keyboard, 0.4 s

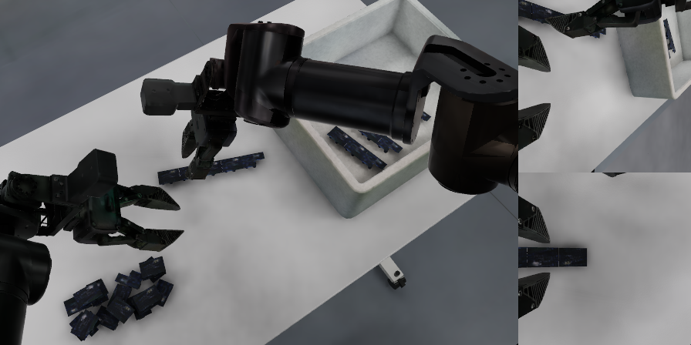R -131 792 424, -41 91 -9, -21 0 98, 37. L -135 742 293, 72 68 17, 22 1 -97, 40. Camera 834, 0 89 46, 100 0 0

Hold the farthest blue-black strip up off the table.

R> f7 L> d1 f2 s1
